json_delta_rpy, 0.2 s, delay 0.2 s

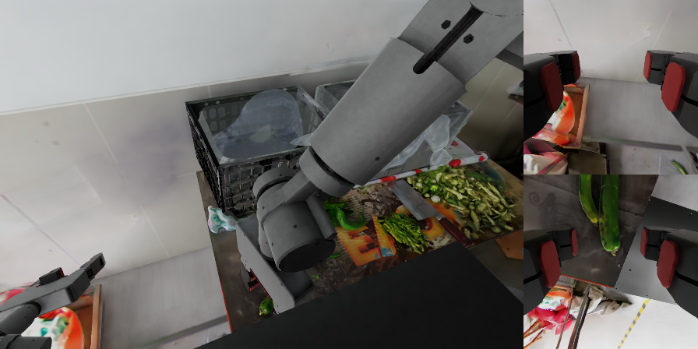R 328 -109 21, 0 1 -100, -97 -26 0, 106. L 704 437 -129, 74 4 -68, 4 -100 -2, 106. Base. Head -20 46. Camera 133 -20 710, 66 -25 -71, -34 -94 0

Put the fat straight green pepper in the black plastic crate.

{"right": {"position": {"x": 2.6, "y": -0.9, "z": -3.5}, "rotation": {"roll": -0.1, "pitch": -0.1, "yaw": -0.2}}, "base": {"forward": 0.2, "left": 0.4, "turn_left": 0.0}}
